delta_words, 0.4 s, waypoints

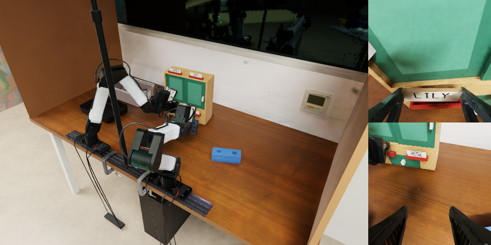R 27 743 1045, 27 50 82, 95 -1 -30, 56. L -70 784 1330, 39 32 86, 88 15 -46, 71. Camera 901, 0 57 82, 100 1 0

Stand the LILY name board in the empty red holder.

R right 2 up 4 tipaway 1 cw 2 open 1 L down 1 tipaway 0 close 41
